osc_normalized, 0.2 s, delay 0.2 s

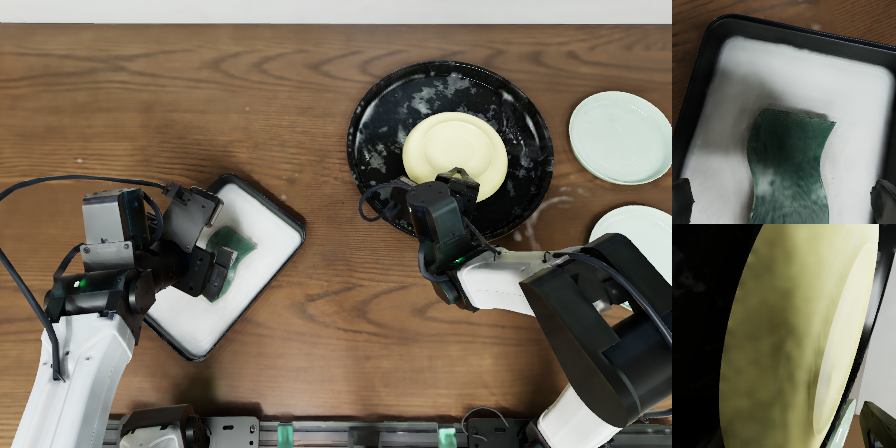R 392 -155 37, 81 -30 -51, 51 -8 86, 59. L 268 228 118, 50 -24 -83, -43 -90 1, 84. Camera 64 36 789, 33 1 -94, 1 -100 -1

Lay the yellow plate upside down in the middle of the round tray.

[-0.092, 0.021, 0.089, 0.004, 0.042, 0.003, -0.28, 0.000, 0.000, 0.000, 0.000, 0.000, 0.000, -0.82]
